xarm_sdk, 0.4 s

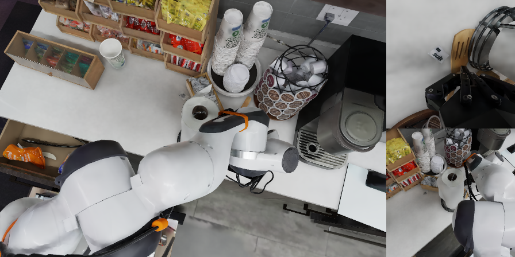R 449 -418 232, 27 41 -87, 8 89 44, 2. Camera 199 -334 1177, 27 6 -96, 23 -97 0
arm.set_servo_cartesian([448.8, -417.6, 231.9, 153.1, 12.3, 168.9])
arm.set_gripper_position(21)

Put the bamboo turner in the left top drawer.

arm.set_servo_cartesian([452.0, -420.6, 210.3, 151.6, 10.8, 168.7])
arm.set_gripper_position(17)
